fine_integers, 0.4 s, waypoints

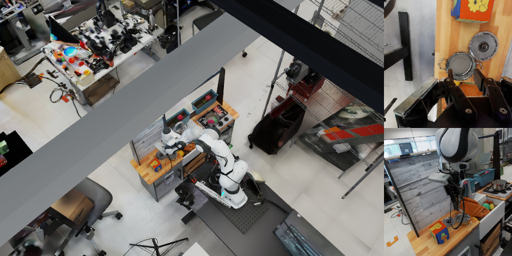R 607 149 342, -1 1 -100, 100 9 -1, 42. Camera -612 942 3153, 39 -34 -86, -64 -76 1
60665,14948,34242,-21096,-23050,-45,4151

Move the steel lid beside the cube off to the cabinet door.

69825,17622,20703,-21840,-22512,-59,4210
